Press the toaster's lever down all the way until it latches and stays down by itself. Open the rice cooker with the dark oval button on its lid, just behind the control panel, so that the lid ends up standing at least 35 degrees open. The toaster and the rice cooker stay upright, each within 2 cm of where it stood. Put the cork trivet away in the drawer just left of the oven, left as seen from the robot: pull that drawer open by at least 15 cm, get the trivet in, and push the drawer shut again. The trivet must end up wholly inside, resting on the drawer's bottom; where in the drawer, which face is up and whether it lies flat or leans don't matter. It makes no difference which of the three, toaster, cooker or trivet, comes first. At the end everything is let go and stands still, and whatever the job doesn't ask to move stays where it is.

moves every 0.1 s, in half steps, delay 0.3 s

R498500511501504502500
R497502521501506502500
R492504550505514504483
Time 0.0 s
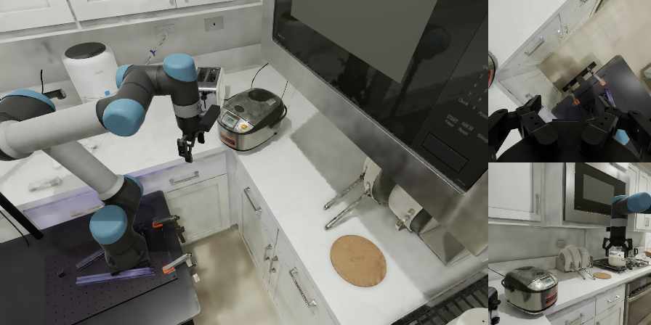C546 R463655411500600501470501405085

R489508571508520505483
R484510608510532508471
R481512626510538508486
R478512644511542510474
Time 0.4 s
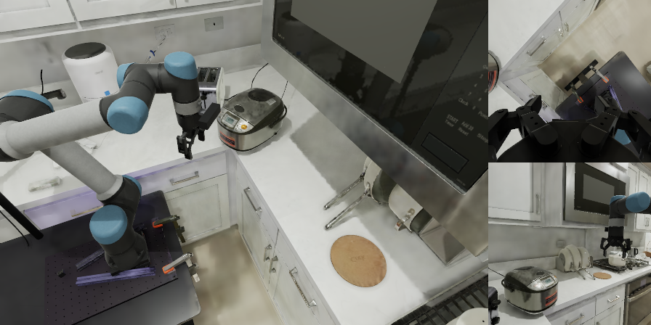C546 R462655416499600503464502407077

R478512647513542509486
R479512649514544510473
R479512649514544510486
R479514649514544510474
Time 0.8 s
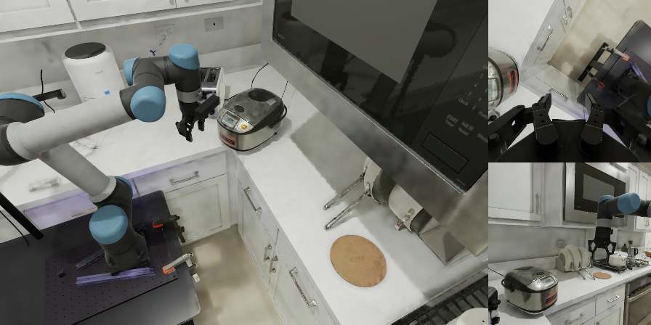C546 R459657439496599510443506418048

R477514650513542509486
R479516649511542510474
R481518648511540510485
R482522647511540510487
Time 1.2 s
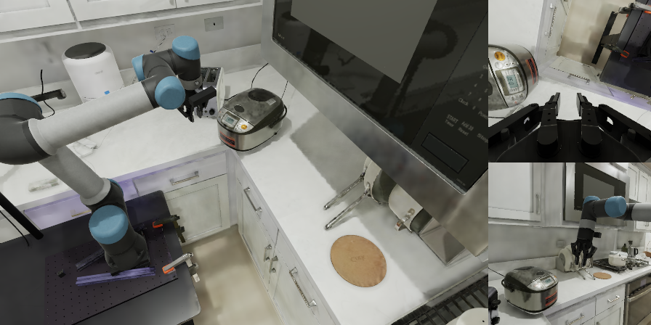C546 R456659466495598520422508438021

R484526646513538509500
R487530646511536510500
R487532646511534510500
R489536647510534508499
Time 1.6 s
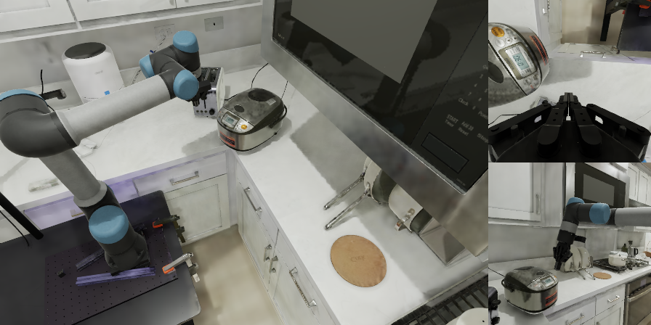C546 R452662493496596529408508461001

R491540646509534506499
R493542642509532506499
R493540637507530507499
R493536616507524507499
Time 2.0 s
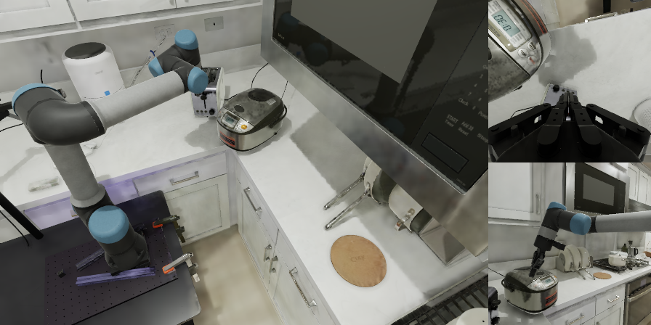C546 R451667520498593536402505483001

R493530597506520506499
R495522563504514502499
R496516543501510502499
R497510518
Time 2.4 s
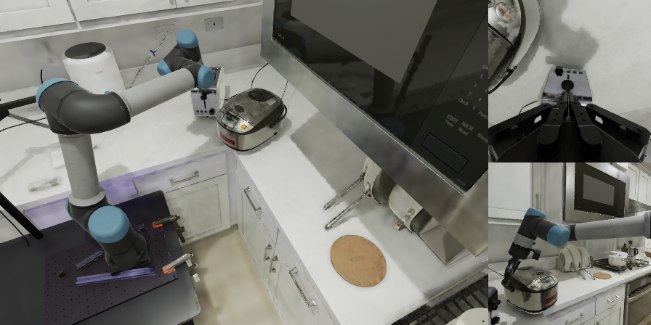C546 R450673544502591541400501501001

R498506508
R498504501
R498504501
R498504501
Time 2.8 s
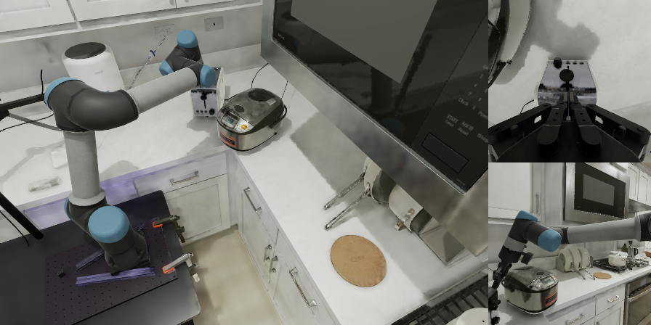C546 R450675551503591542400500507001

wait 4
R500510500
R501518502
R504542502
R507560503
R506568501
R504564500
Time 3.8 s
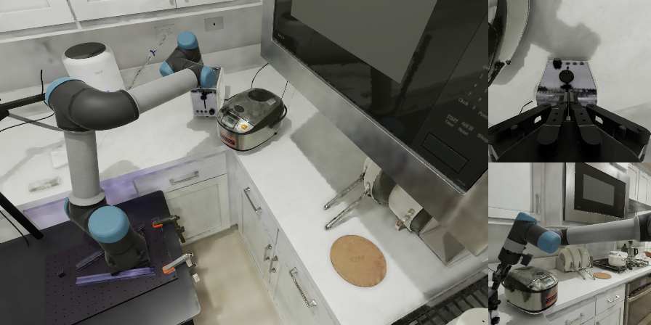C546 R450678551503591542400500507001

R503560498
R502558496
R502554496
R502554496
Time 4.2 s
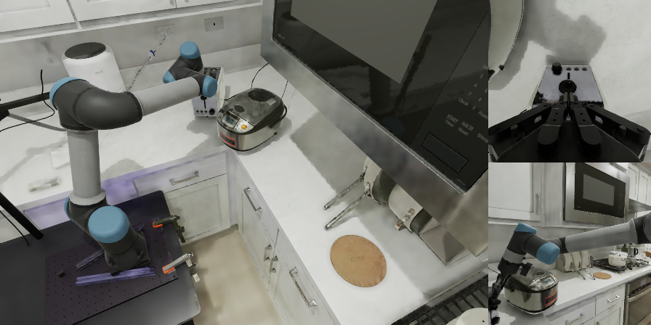C546 R450688552503591542400501507001

R502554496
R502554496
R501548494
R501542494
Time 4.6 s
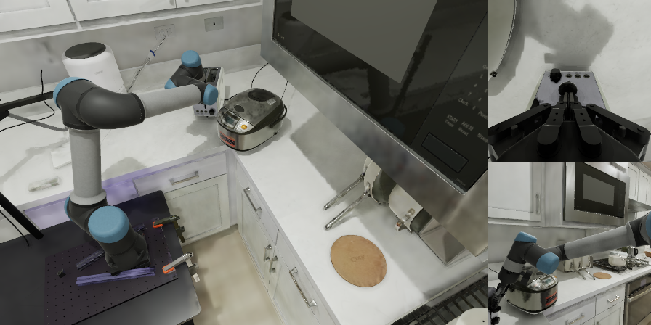C546 R451697552504590543400501507001

R501530494
R501524494
R501516494
R501512494
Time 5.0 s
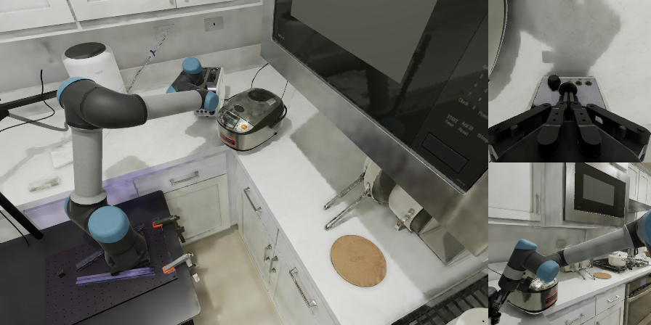C546 R451703552504590543400501507001

R501510494
R501510494
R501508497
R501508497
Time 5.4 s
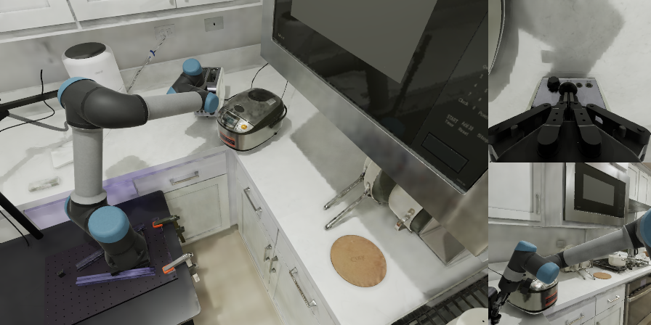C546 R451704552503590543400501507001

R501506497
R501504497
hold
hold
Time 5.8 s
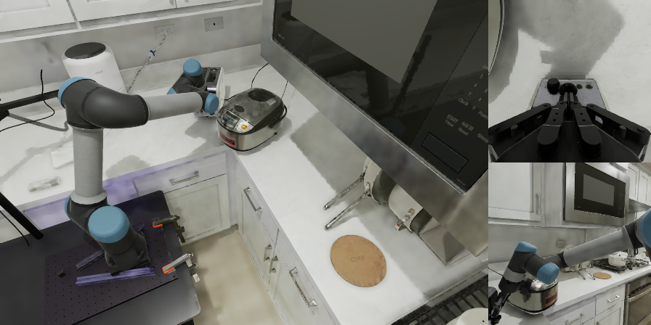C546 R451705552503591542400500507001

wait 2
R500504500
hold
R500504500
R500504500
R500504500
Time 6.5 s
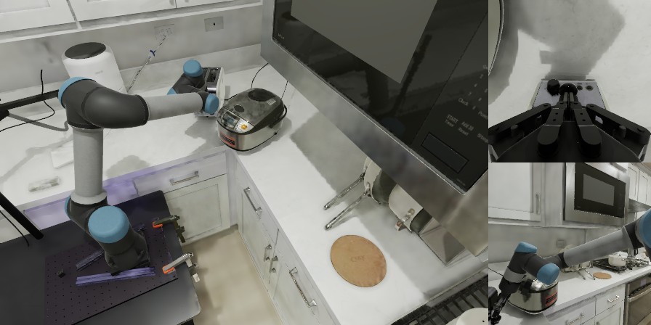C546 R451706552503591542400500507001

R500504500
R500506500
R500504500
R500504500
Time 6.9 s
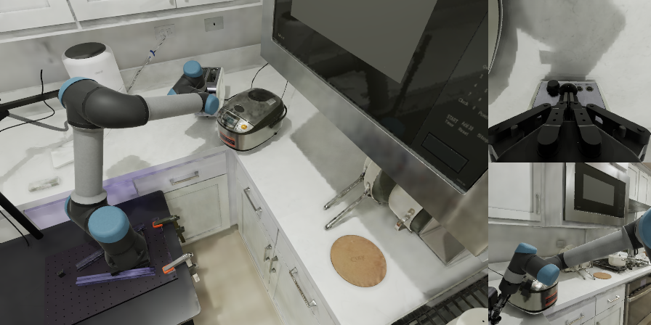C546 R451706552503591542400500507001

R500504500
R500506500
R500500500
hold
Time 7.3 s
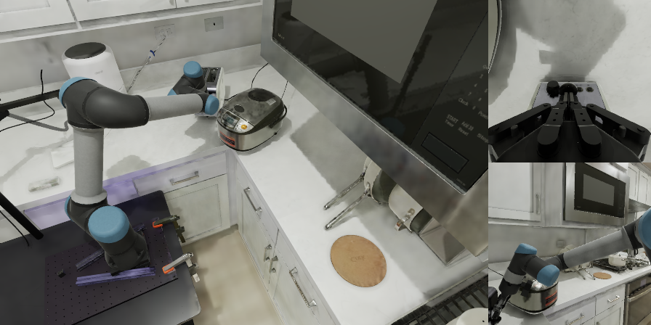C546 R451707552503591542400500507001

R500498500
hold
R501488497
R500476496501498497499
R500446488498496494499
R500418486499492491499
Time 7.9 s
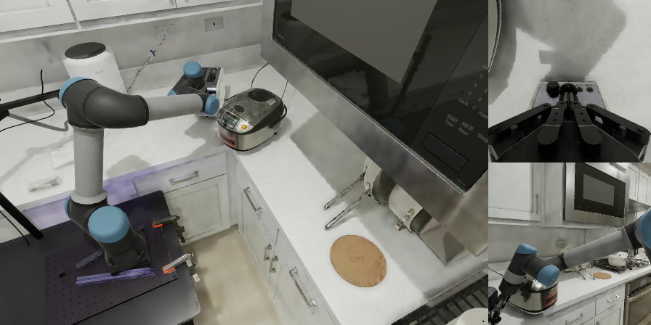C546 R451707552503591542400500507001

R500384478499490487499
R500364474500486486499
R513362461498482478499
R524372452497476473499
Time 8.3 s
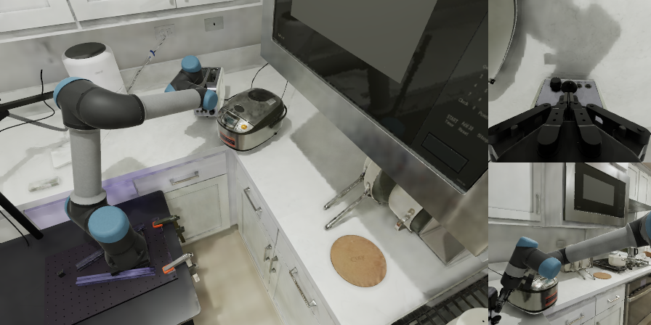C546 R451699549505591541400504504001

R544396436496470464499
R558412427496466460499
R573434418493462455499
R580448413491460453499
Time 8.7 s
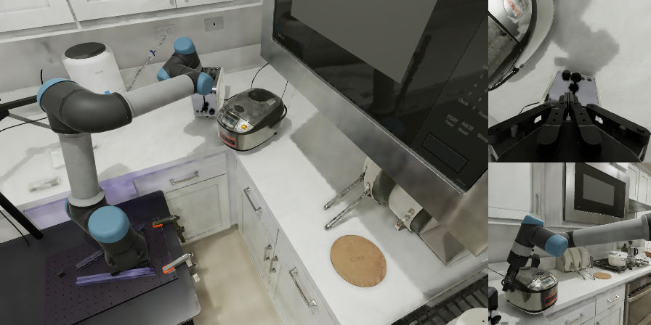C546 R454678541512591539402517491001

R595468411492458450499
R603482413493458452499
R605494423493460455499
R598500430493464459499
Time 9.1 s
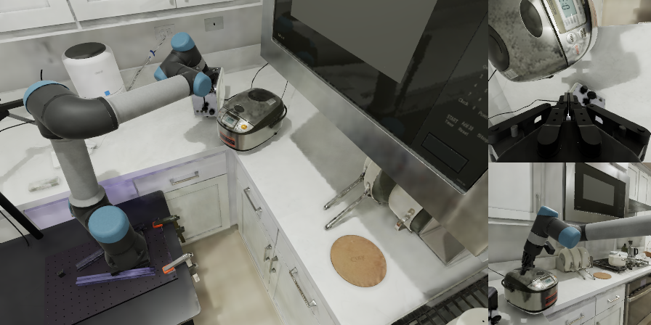C546 R467668526527588539415541467001

R571500452496476472499
R546496468498484482499
R519490488499494491499
R506490494501496494499
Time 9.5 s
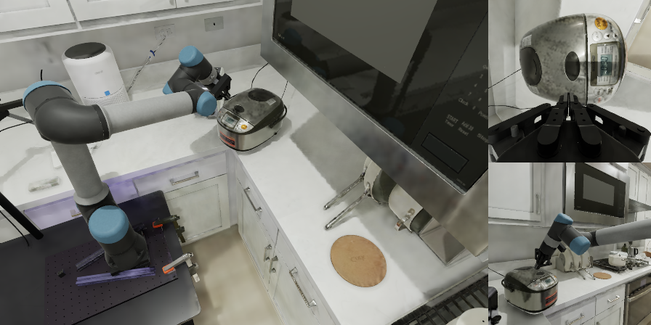C546 R486669512540581543439558446001

R497490499
R498490501
R498490501
R498490501
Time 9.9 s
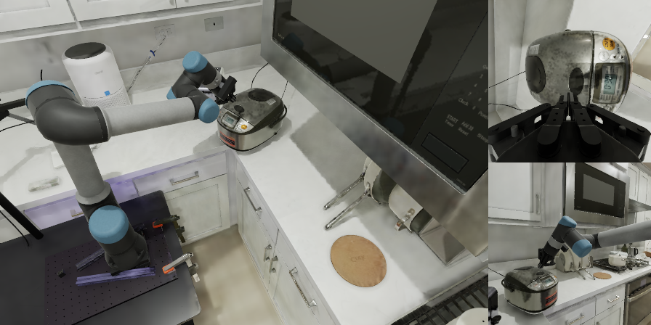C546 R490669509542579544445561443001

R498492501
R499494503
R499496503
hold
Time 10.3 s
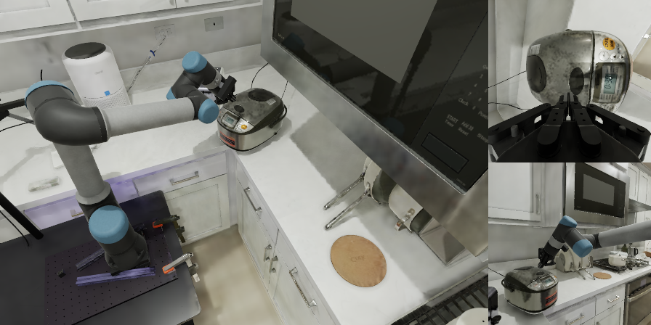C546 R490669509542579545446561443001

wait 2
R504502500
R511506498
R515512498
R518516498
R518518495
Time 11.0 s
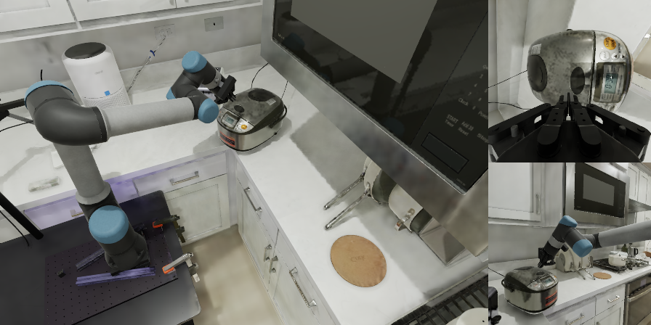C546 R490668509543579545446562443001

R518518495
R517520496
R517522496
R515522498
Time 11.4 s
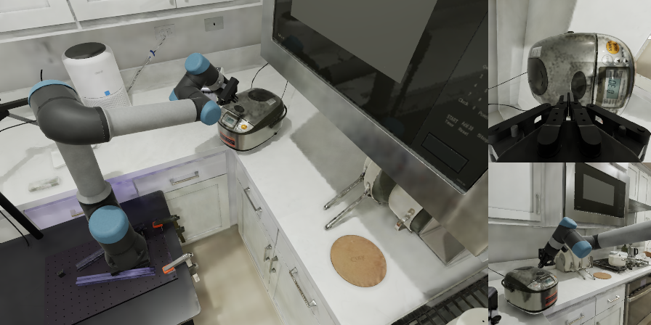C546 R493670509543578545446562443001

R513524499
R510526501
R510528501
R508528502
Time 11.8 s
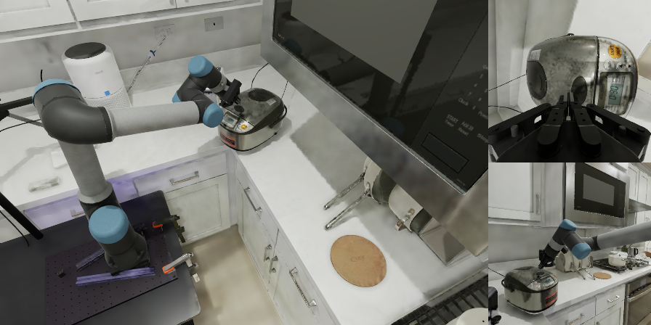C546 R495672509543578545446562443001

R508528502
R506524501
R504520500
R503516498
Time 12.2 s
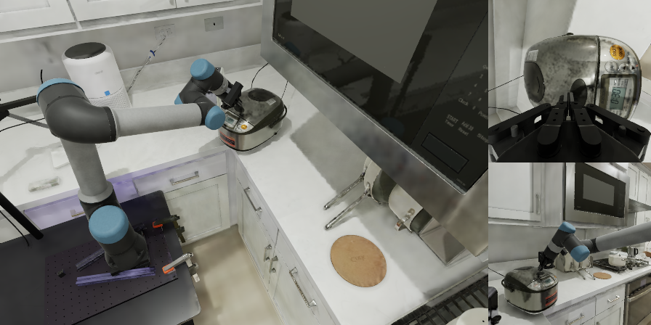C546 R496675510543578545446562443001

R502514499
R501514497
R502516499
R503516498
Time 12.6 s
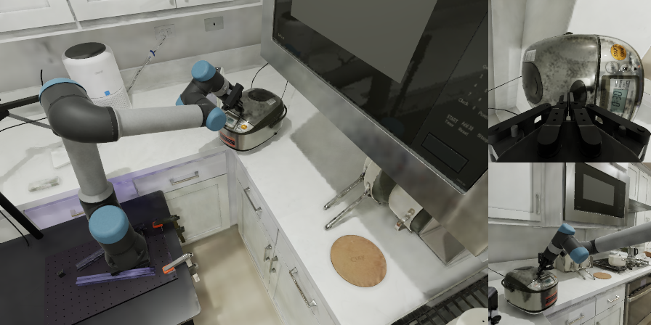C546 R497676510543578545446562443001

R503516498
R502516499
R503518498
R500500500500500500499
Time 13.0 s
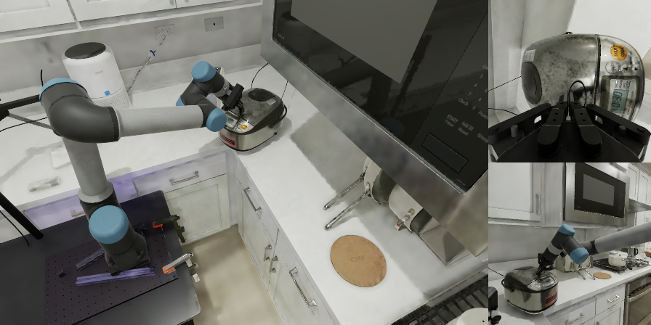C546 R497677510543578546446563443001

R500500500
hold
R502512499
R502512499
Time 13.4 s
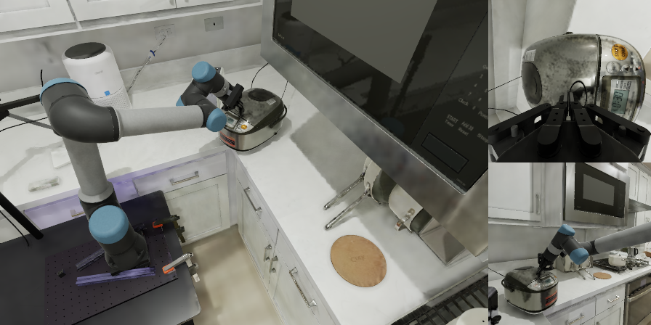C546 R497676511543578546447563444001

R497506495
R491502489
R479490478
R470482467
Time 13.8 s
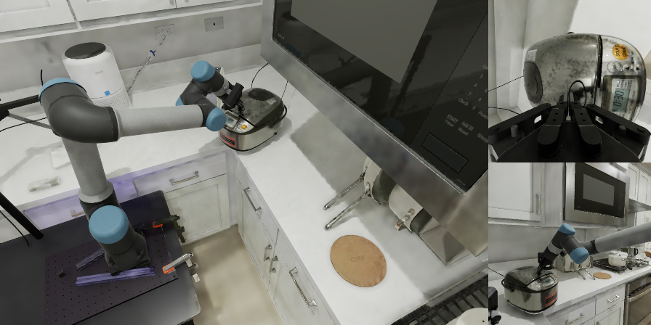C546 R497676511544577546447564444001

R455468453
R447458444
R456460431
R470466424498502501499
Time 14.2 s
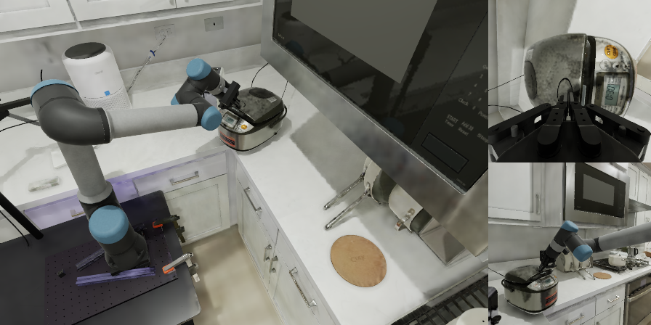C546 R493672507544577546447564444001

R515494408498506504514
R549512398498508504500
R586536386496510505505
R594540383496510505493
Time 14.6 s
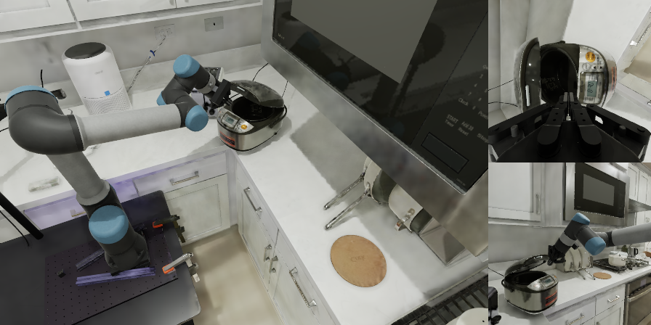C546 R486664495544578546446563444001

R602546380496512505494
R600546382496512505500
R602548380496512505505
R602548380497510507500
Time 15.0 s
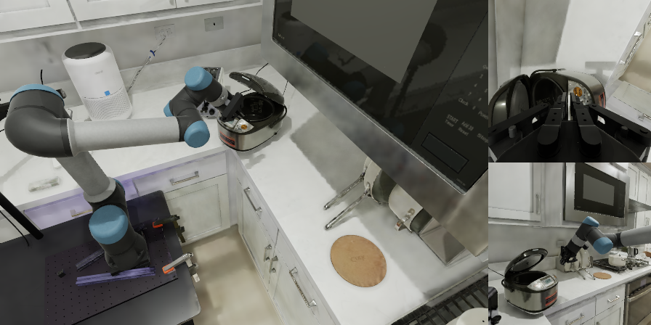C546 R501668475545579542442561446007

R603548382499510506505
R603546382499510506500
R603544382498512504505
R603542382496510505500
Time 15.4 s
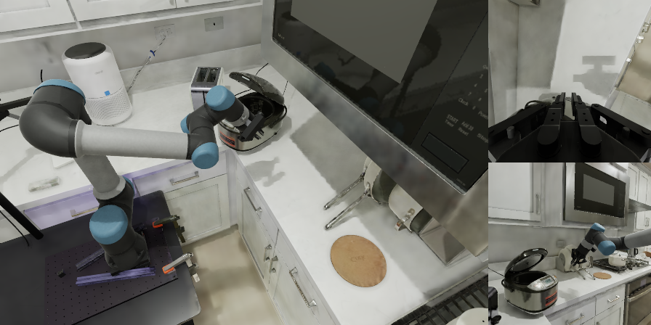C546 R519675454545581537437559450012

R603540382496510505506
R604540381498510504500
R604542381498512504505
R604542381498512504500
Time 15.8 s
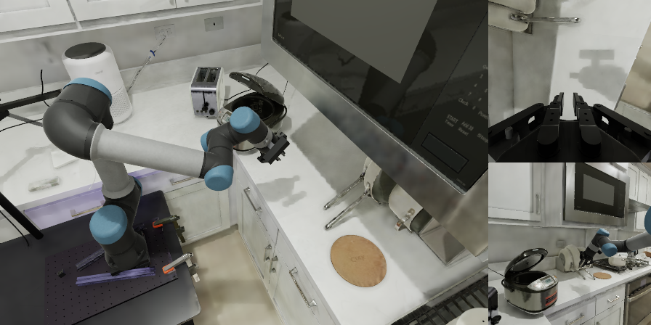C546 R538683432546583533432556453017

R603542382498512504505
R602542380498510504500
R602544380498510504505
R603542379496510505500
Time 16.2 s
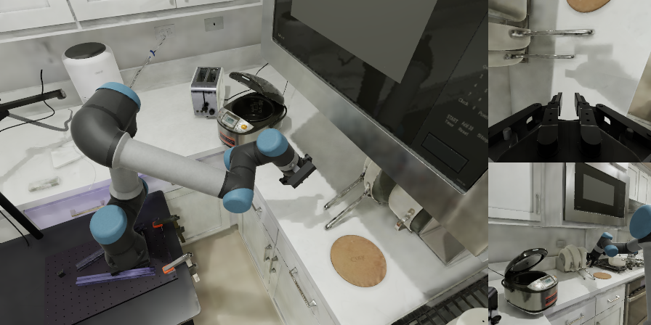C546 R556690411546584528428554457021

R602544380497512507505
R602544380497512507500
R596552391498510504500
R593558400499508503500
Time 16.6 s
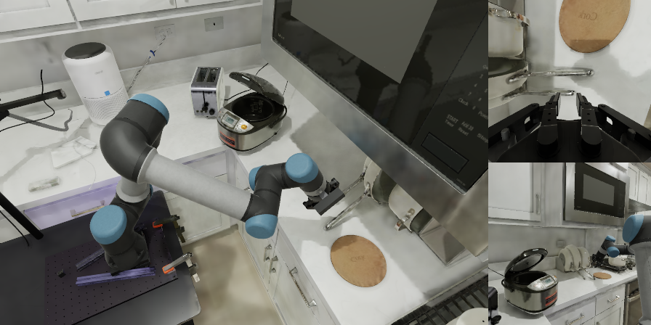C546 R575697390546586524424552461026

R581572419
R576580433
R561580451
R552574459
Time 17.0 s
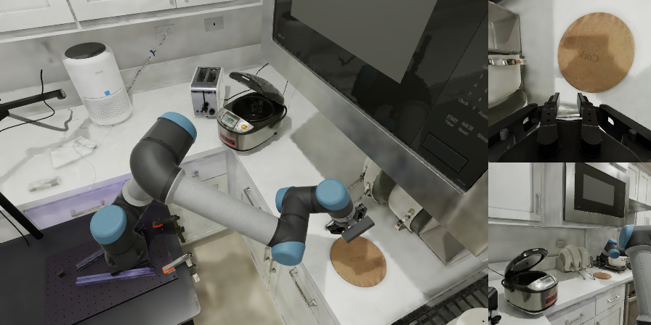C546 R593705371546587520421550465029

R535554473
R523538480
R510518489
R505510492
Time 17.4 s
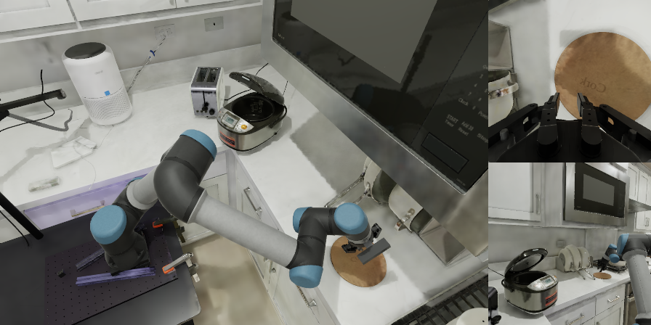C546 R604718363545587520420550465029

R501504494
R501504494
R501506494
R501506494
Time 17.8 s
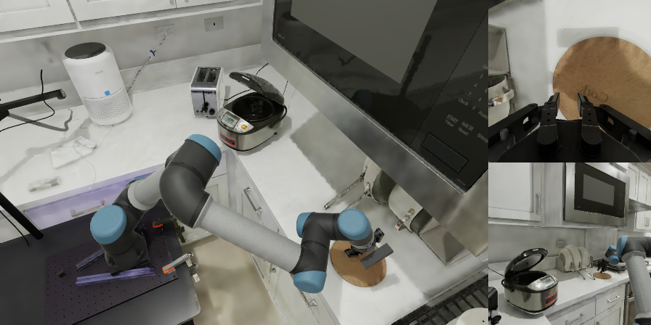C546 R606721362545587520420550465029

R501504497
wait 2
R499506498
R499510498
R500522500
R500532500497502499500
R492530498
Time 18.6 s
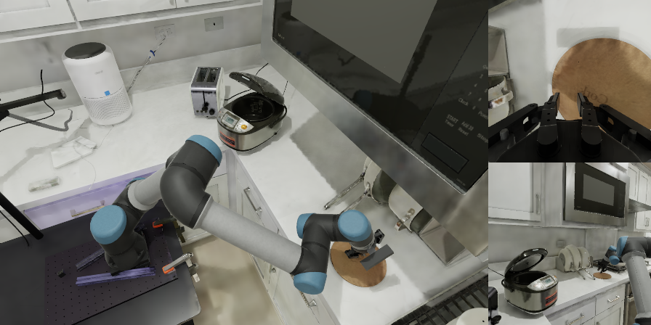C546 R606722361545587520420550466029

R485520498
R464512492
R449506483
R437502476
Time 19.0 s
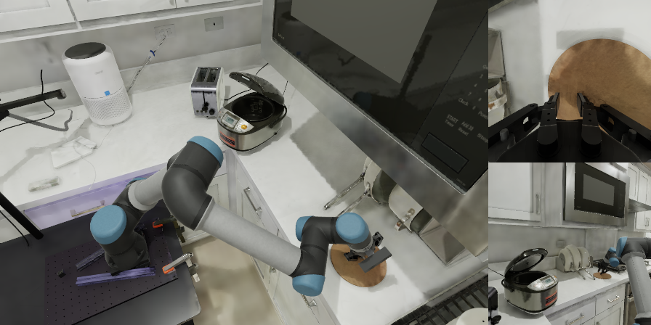C546 R606725361546587519420550466029

R439498475
R437500476
R437498476
R437500476
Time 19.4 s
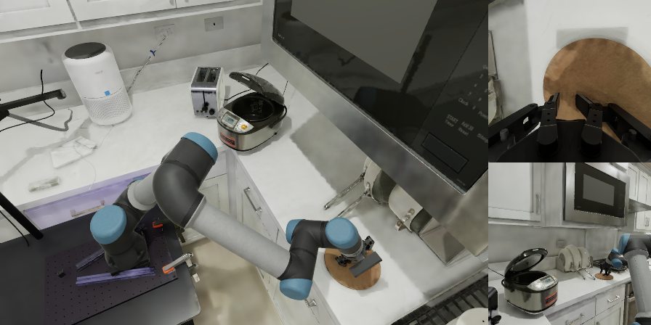C546 R597727357546587519420550466029

R440498477
R437500476
R437500476
R438500478
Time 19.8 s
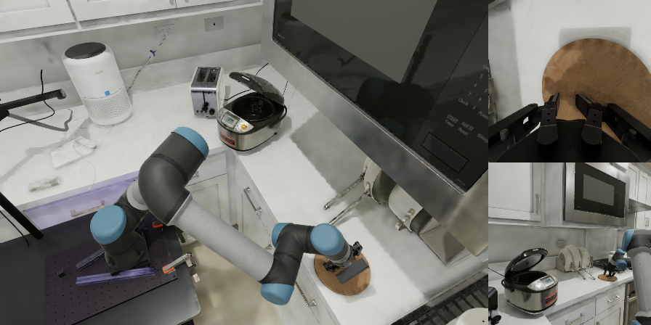C546 R587726353546587519420550466029

R441500478
R449500483
R456500483
R470500491
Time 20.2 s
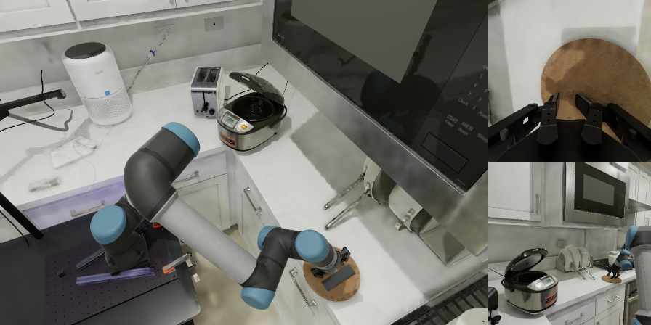C546 R576726348546587519420550466029

R478500495
R488500500
R491500501
R494500502
